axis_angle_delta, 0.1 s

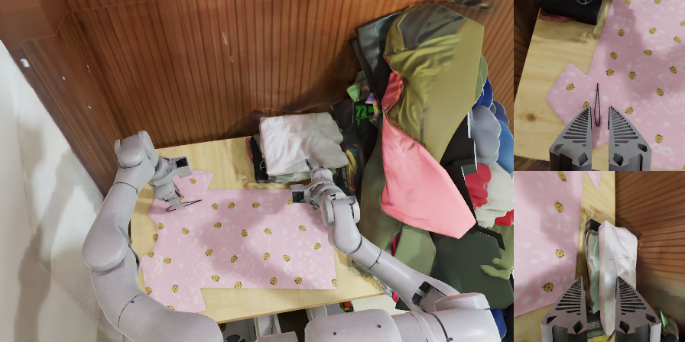R 600 -124 104, 74 -1 -67, 67 -2 74, 76. L 593 299 55, 3 -18 -98, -99 -16 0, 40. Camera -90 151 1303, 52 -8 -85, -16 -99 -1

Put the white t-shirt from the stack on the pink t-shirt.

right position: 0.0 0.0 0.0; rotation: 0.49 -0.04 -0.87 0.2
left position: 0.5 0.0 -0.4; rotation: -0.29 -0.88 -0.39 0.3; gripper: 4.1
